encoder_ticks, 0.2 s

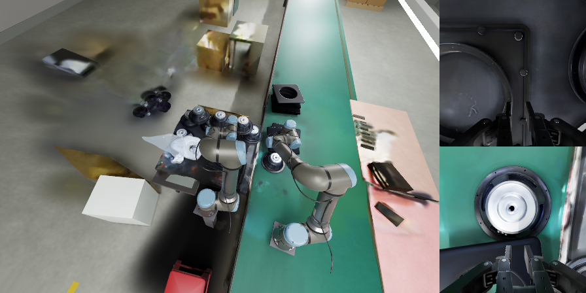R joints -61 -117 -91 -61 90 -159, 628 -84 110, 0 2 -100, -14 99 2, 24. L joints -74 -109 -111 -52 89 -74, 553 301 67, 0 0 -100, 100 0 0, 24. Camera -263 91 1304, 51 19 -84, 37 -93 1
1355,714,1015,1356,3069,239,24,1212,810,791,1459,3061,1208,24

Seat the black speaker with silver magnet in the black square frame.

1357,694,1006,1381,3056,242,24,1212,810,791,1459,3061,1208,24
